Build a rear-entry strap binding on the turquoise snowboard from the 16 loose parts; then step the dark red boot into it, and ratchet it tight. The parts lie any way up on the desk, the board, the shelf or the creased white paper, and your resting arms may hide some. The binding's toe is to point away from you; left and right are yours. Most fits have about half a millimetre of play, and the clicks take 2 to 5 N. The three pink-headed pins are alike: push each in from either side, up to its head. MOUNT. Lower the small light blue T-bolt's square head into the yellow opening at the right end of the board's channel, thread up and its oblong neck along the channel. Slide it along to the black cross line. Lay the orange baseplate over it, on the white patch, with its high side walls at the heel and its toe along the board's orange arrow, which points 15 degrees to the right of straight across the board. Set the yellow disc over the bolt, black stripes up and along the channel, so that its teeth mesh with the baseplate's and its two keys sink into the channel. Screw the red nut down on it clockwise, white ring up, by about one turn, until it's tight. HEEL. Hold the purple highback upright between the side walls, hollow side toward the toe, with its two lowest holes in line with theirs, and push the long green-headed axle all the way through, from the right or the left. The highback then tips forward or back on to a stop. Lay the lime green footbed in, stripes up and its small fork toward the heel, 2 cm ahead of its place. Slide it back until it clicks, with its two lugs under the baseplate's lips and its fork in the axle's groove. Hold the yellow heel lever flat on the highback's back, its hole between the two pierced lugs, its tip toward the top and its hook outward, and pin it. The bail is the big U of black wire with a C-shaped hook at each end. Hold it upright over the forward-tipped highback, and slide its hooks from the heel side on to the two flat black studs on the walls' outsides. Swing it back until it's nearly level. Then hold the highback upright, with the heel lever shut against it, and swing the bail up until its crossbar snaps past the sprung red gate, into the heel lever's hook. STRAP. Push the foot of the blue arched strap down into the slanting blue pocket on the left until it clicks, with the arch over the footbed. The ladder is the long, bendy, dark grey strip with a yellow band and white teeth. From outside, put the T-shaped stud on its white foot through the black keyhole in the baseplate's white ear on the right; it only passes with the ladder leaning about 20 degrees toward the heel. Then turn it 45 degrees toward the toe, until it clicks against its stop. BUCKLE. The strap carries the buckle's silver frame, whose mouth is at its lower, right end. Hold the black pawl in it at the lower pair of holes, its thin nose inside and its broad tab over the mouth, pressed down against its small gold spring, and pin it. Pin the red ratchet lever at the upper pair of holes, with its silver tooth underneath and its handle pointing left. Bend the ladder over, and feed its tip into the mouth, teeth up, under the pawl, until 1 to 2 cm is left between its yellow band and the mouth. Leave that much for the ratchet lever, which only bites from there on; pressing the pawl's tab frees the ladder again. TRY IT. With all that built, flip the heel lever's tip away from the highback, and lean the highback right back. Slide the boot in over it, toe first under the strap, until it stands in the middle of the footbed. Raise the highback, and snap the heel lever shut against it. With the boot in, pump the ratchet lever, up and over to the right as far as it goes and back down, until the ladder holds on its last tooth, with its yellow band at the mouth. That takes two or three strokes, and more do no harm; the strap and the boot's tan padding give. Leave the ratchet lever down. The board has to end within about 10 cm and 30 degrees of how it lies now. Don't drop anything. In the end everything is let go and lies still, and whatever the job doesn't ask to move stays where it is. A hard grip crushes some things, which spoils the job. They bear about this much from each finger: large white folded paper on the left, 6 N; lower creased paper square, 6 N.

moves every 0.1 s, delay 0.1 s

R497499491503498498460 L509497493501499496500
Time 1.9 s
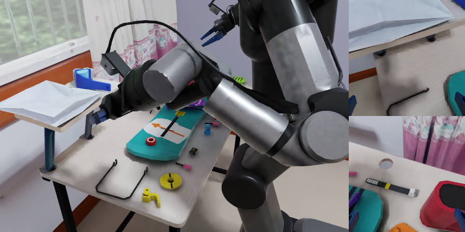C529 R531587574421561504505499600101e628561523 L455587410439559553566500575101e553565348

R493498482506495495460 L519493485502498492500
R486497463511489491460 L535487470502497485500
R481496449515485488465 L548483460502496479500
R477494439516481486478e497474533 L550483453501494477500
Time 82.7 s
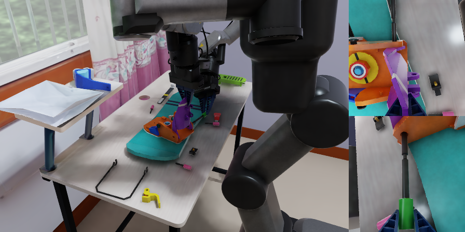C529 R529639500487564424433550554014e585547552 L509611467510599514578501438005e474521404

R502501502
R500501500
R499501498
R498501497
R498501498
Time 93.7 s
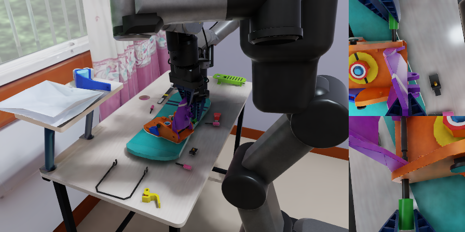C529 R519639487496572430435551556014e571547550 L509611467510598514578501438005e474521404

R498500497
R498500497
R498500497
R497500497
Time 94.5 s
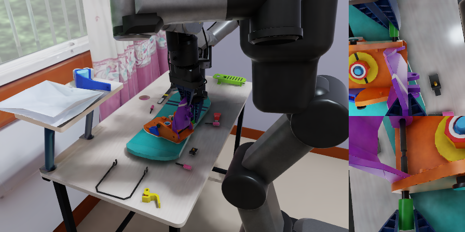C529 R517639485496572431435551556015e568547549 L509611467510598514578501438005e474521404

R496499495
R496499494
R497499496
R497499496
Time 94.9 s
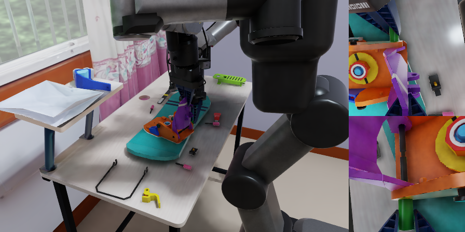C529 R516639483496572431435551556015e567548548 L509611467510598514578501438005e474521404

R497499496
R497499497
R500500500
R500500500500500500490
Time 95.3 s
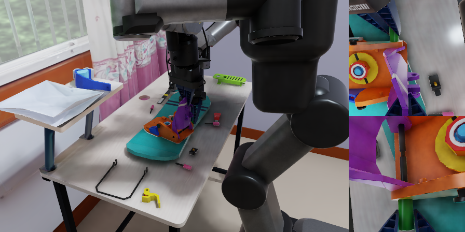C529 R516639483497572431435551556015e567548548 L509611467510598514578501438005e474521404

hold
hold
R500500500500500500514
R500500500500500500509
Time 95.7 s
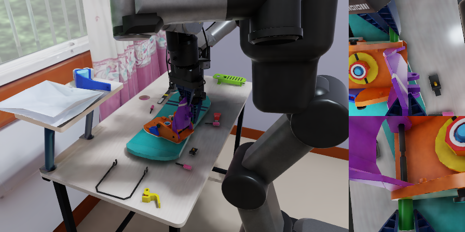C529 R516639483497572431435551556015e567548548 L509611467510598514578501438005e474521404

R500500500500500500506
hold
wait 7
R500496504
R500493507
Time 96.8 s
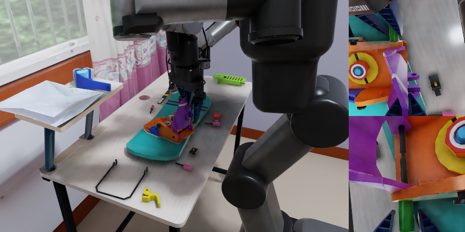C529 R515639483497572431435551556023e567547548 L509611467510598514578501438005e474521404

R501485515499501501500
R502478522499501503500
R508473534496504508500
R513468540493506513500
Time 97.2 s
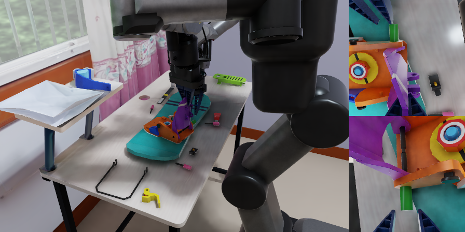C529 R516631490492570429433549556023e573542552 L509611467510598514578501438005e474521404

R520468549492510516500 L503501498502500503500
R522466551490512518500 L506502496505500506500
R525469552491512517500 L508502493506501507500
R524471551492512516500e549492495 L509503493506501507500
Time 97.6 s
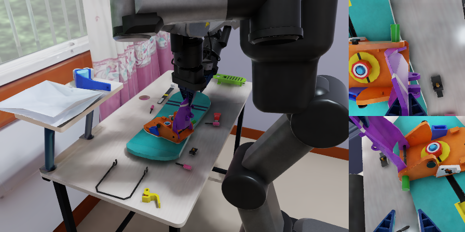C529 R522617506470557424428539558023e594535557 L510611467506598518578507438005e474521404

R518480538494509512500e534498493 L506502495503501504500
R513488527496507508500 L503501498
R507495513498504503500
R503500505
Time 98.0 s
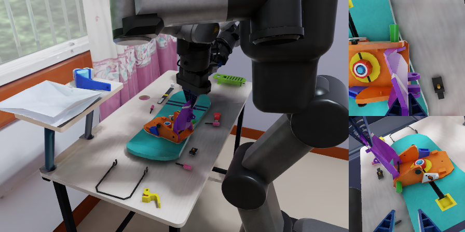C529 R529607522450542424429530563023e608533555 L512612465500597523577515438005e474523403

hold
hold
hold
L500500500500500500514
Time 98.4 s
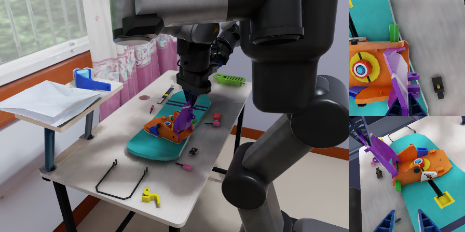C529 R530607523449542425430531564023e609532555 L512612465500597523577515438005e474523403

L500500500500500500512
L500500500500500500506
hold
hold
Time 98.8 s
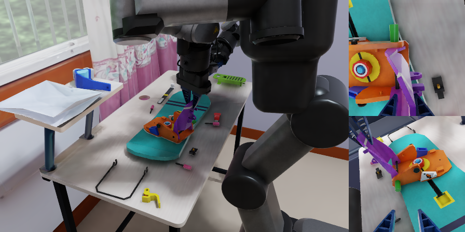C529 R529607523449542425430531564023e609532555 L512612465500597523577515438017e474523403

hold
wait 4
R500499509505497503540 L503501498499500499500
R501497519510495505540 L506503495
R500492538520489509540 L511506491498500497500
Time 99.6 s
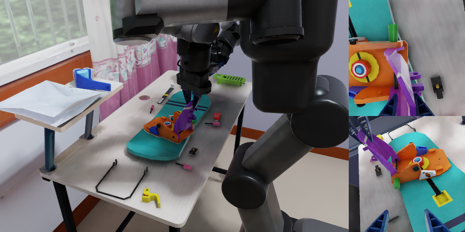C529 R530607525450544425428526564047e608531556 L512612464500598522577514438017e474523403

R501490551528484513521 L517508488497500495500
R498486561531480514508 L519511487496500495500
R500486563532478513500 L519512486496500495500
R499486565532476513500 L518514487496500495500
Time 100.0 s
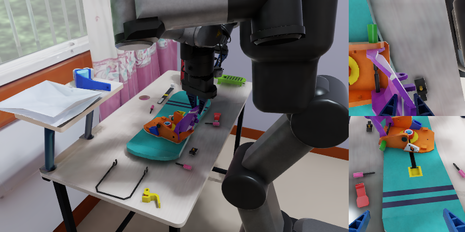C529 R532604543458562433413495549077e606523558 L517615461504598519578508438017e475525403

R503489563531474510500 L518516486496500494500
R511498557529472508500 L515510487496500495500
R518507552527470507500e495500501 L511503488496500496493
R530519545525469504500e500502500 L504490487498500496492
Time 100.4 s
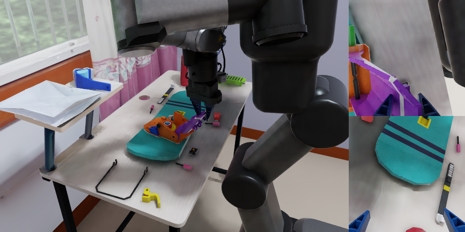C529 R537602571472585456406467494077e602518560 L522619457510598515578502438026e475528401

R535526540524468502500 L498479485501500496492
R542530539523467499500 L478475485509501495494
R543531538521466497500 L459475486516501495500
R541530536519467494500 L445479480520498494500e523472402
